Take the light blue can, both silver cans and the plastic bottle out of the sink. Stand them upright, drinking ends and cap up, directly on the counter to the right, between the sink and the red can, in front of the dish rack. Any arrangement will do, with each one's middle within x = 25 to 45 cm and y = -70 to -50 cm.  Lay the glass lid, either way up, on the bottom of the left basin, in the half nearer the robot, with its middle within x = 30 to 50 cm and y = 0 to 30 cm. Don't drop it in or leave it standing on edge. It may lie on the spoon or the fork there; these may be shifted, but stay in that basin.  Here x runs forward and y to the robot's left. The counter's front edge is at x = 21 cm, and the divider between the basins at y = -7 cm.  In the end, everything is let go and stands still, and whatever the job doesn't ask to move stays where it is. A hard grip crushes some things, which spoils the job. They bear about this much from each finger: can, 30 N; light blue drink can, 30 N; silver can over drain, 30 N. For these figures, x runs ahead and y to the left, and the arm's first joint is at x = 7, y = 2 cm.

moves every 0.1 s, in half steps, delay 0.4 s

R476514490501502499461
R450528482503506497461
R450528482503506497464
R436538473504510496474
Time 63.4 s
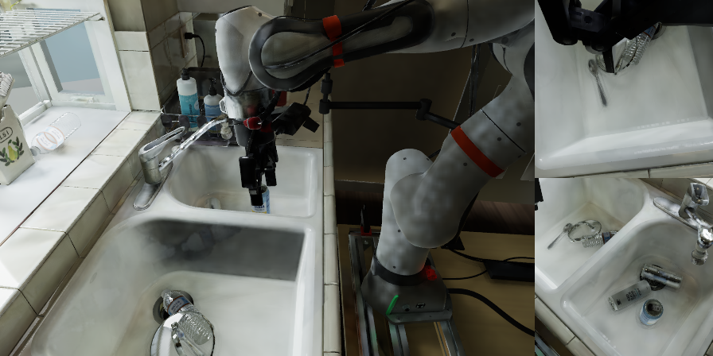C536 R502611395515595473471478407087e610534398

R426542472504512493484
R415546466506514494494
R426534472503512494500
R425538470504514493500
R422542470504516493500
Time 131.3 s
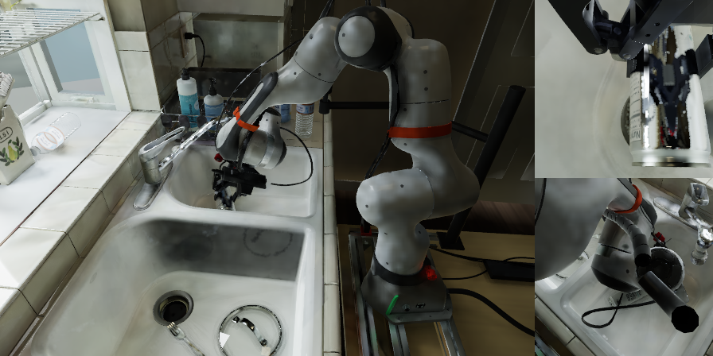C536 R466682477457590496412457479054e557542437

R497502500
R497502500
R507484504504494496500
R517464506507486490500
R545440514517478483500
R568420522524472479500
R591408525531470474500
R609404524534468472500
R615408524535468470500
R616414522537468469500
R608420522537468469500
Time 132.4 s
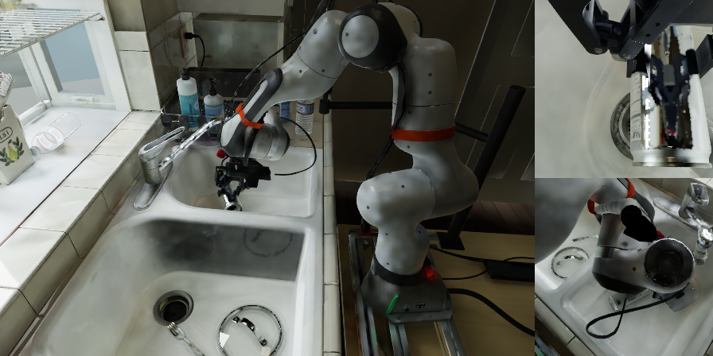C536 R470676479464593497413465466054e558538430

R602426525537468469500
R592432527534468469500
R584438529532468467500e508494395
R571442531531466466500e500500407
R561446530531464463500
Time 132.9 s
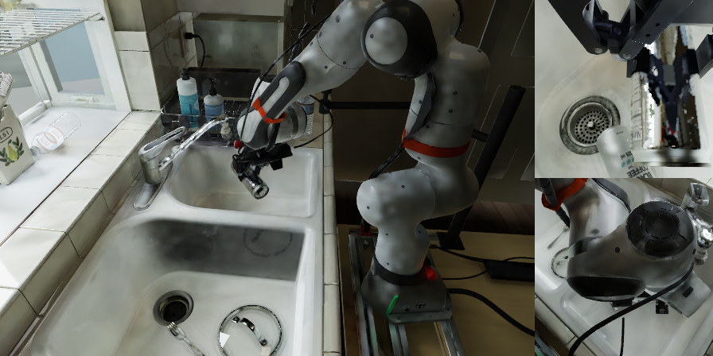C536 R488662485480597511419490443054e565531410

R550450530530464462500
R540454528528464460500
R531456528525464460500
R524458530525464460500
R516458530524464462500
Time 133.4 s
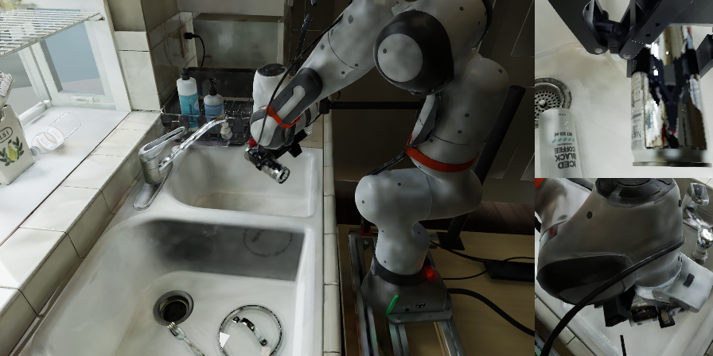C536 R502652491499596528434521428054e566530395

R509458531523466460500
R503458531523466460500
R497458534523466460500
R493460533523466460500
R490462533521466459500e465514473
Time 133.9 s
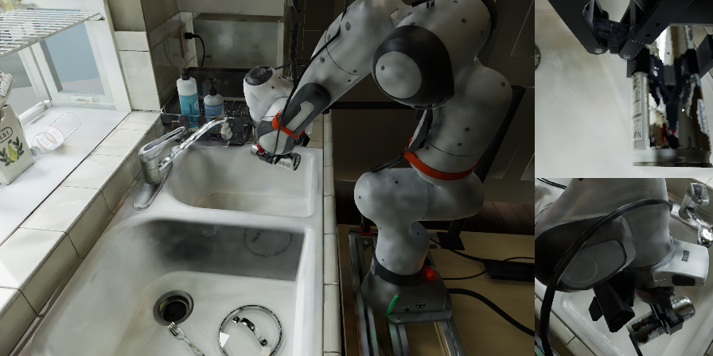C536 R508647495514589544458546421054e564531388

R487462530521466459500e463516472
R487462530521466459500
R487462530521464459500
R486464528521464459500
R487466527520464458500
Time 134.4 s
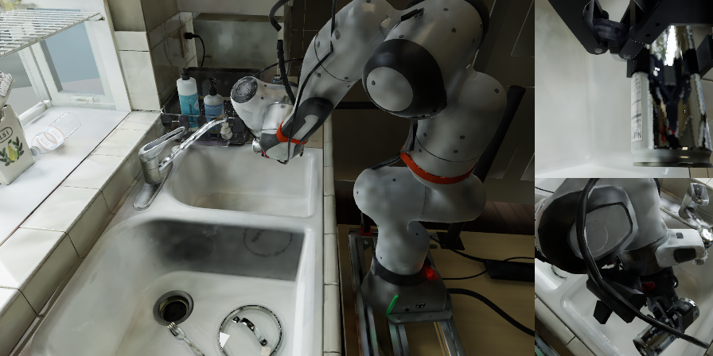C536 R509643499524578558485562423054e560533384

R486468525520466458500
R489470523520466458500
R490472521520466458500
R494474520521466456500
R499478518520466458500
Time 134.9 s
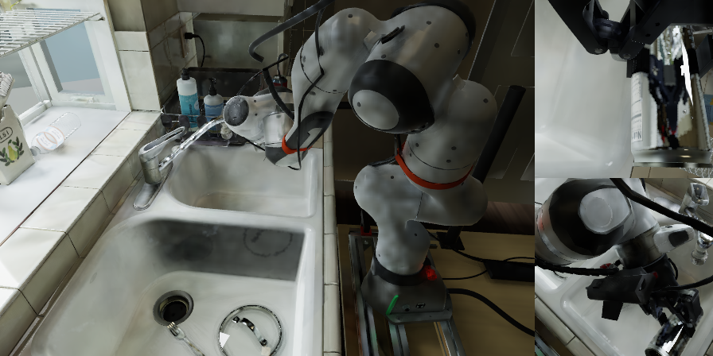C536 R509639503529562573517571432054e554536379

R501482518520466458500
R504484518520466458500e442558437
R504486524520468458500
R504486530518468456500
R502484544517472455500
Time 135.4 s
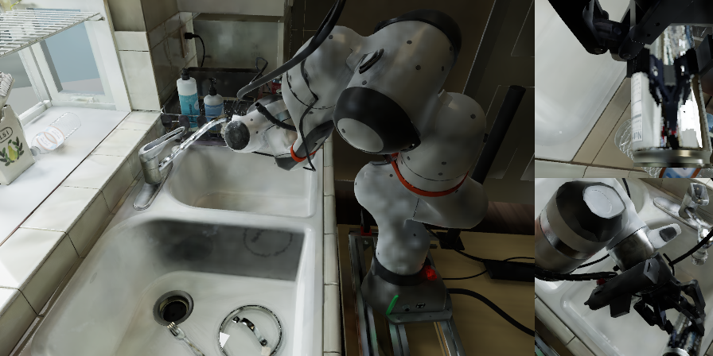C536 R510634507528544585549570448054e547540374

R499484552515474456500
R490484566513474456500
R479482578511474455500
R471484589508476455500
R465486595507476453500
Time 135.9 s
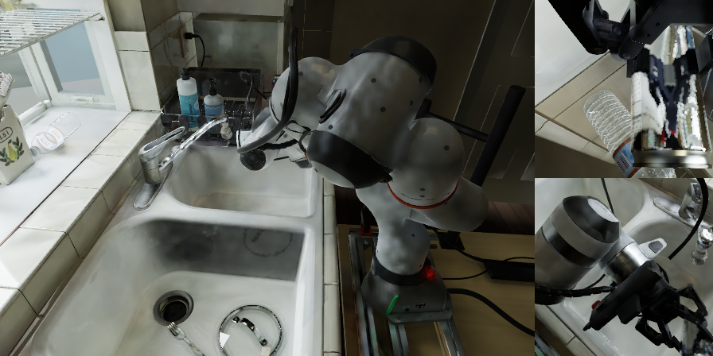C536 R513631513522525594576557467054e538549367

R461494599504476453500
R459500601503476455500
R461510591501478459500
R462516581501480465500e468512581
R465512555501484476500e482506558
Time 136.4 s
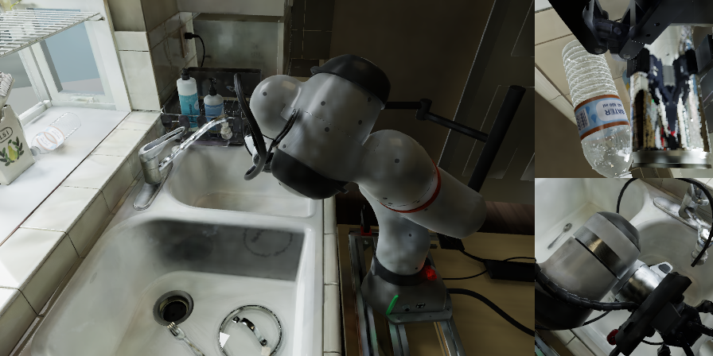C536 R514628529512510599595528485054e524557374

R466520540501484482500
R468524527501486487500
R470522518500488492500
R476524513501492496500
R479522510500494500500
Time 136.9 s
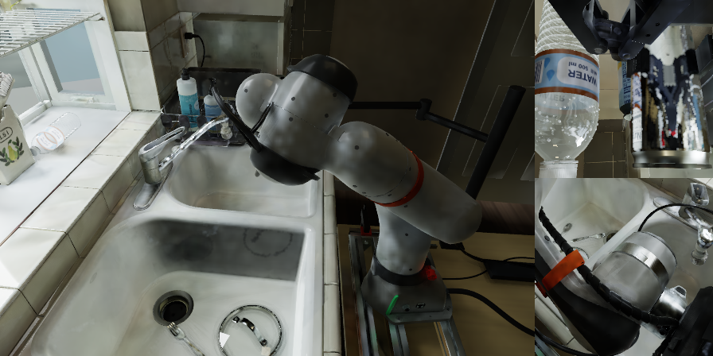C536 R511630542505507600600506495054e517561385

R480522509
R482518507
R483516509
R484516507
R484516507
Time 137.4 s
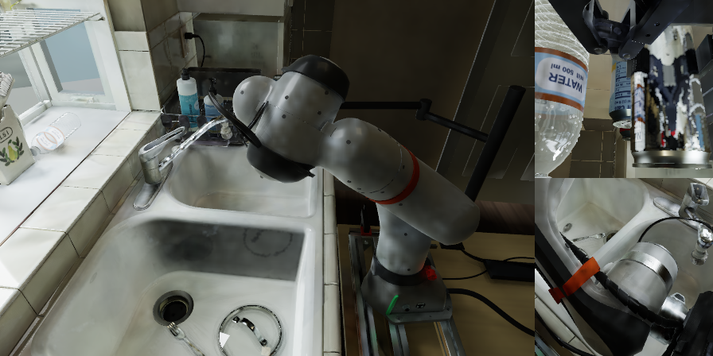C536 R510635544500506600600500500054e515562389

R484514507
R484508507
R484504507
R484500507
R484500507
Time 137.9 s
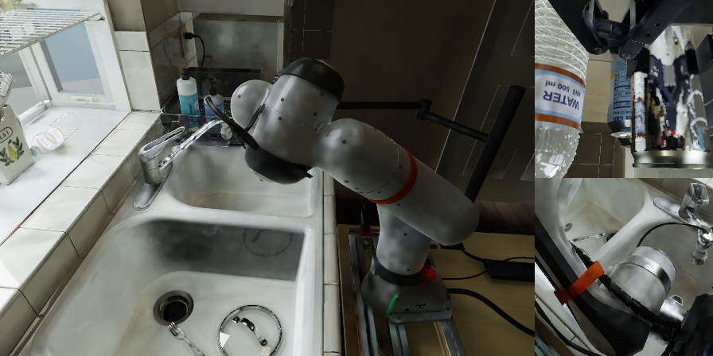C536 R510638544499506600600499501054e514564390

R486500506
R492502503
R496502501
hold
hold
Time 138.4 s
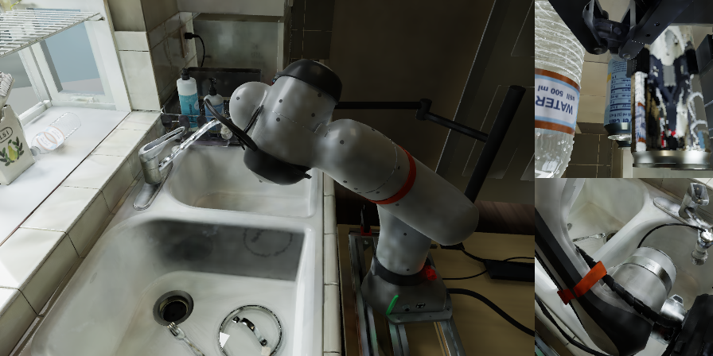C536 R508638545498506600600500502054e514564390

hold
R501500499499500499517
R501500499499500499517
R501500499499500499514
hold
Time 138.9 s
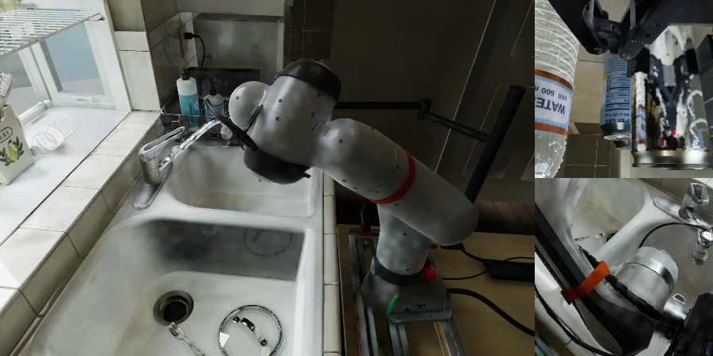C536 R507638545498506600600501502054e514565391

hold
hold
hold
hold
hold
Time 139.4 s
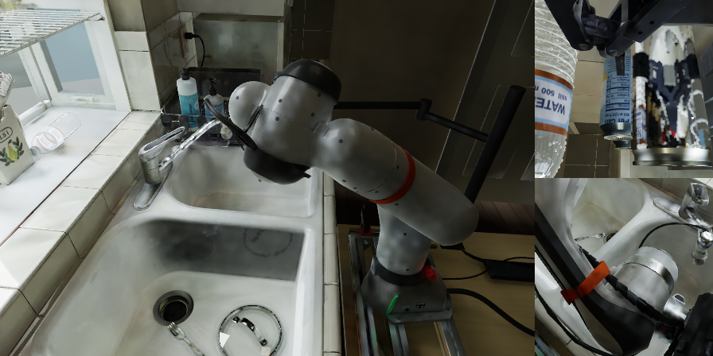C536 R507638545498506600600500502071e514564390

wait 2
R503498469
R503494438
R503494441
R504492419500504506500
R508492409499510510500
R511492407497512511500e548466426
R510494400493516521500e558458425
R512500397490520530500
R515502417489520528500
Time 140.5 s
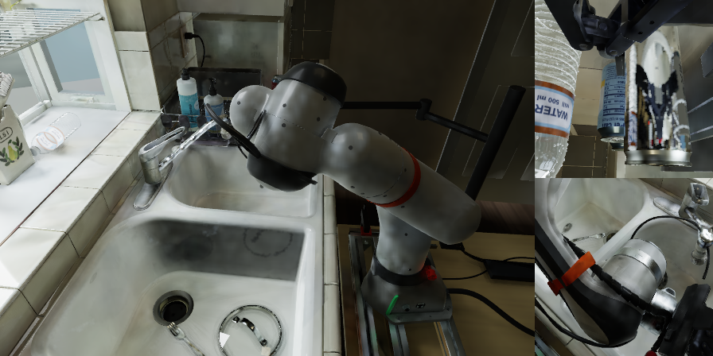C536 R506638536498507600600501502071e517563382

R515506419487520533500
R515510422485524538500
R517512424482526544500
R515512422482528547500
R517514426479528547509
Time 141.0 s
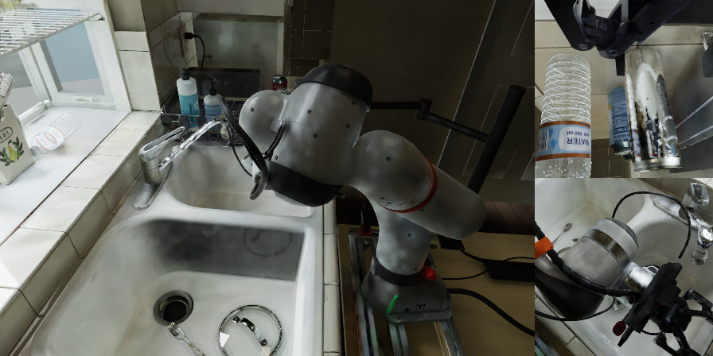C536 R506639520505512599599514493071e525558370

R518514431477530548509e588430508
R520514438476530547506e588428520
R521514445475530545500
R524514450473532544500
R524514453472534542500
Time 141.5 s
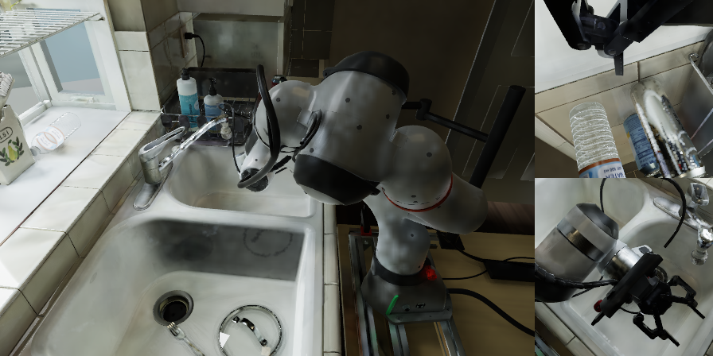C536 R506641507514526596589538476080e535551366

R524514456473536541500
R521512456472536540500
R520512458472536540500
R518510459472536540500
R515510462472534537500
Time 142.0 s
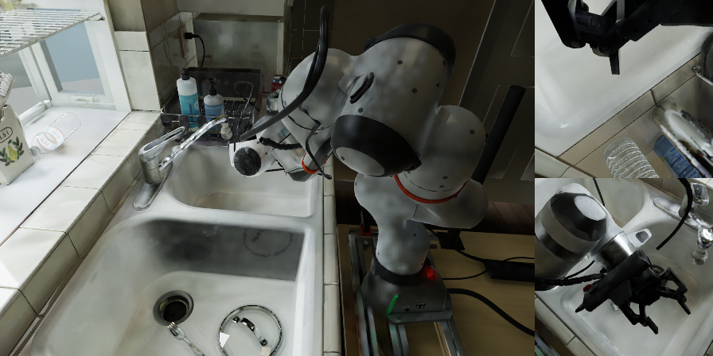C536 R507642499519544588573554458079e547543368

R514508463472534537500
R510508465470534535500
R507508465470536535500
R504508465470536535500
R501508465470534535500
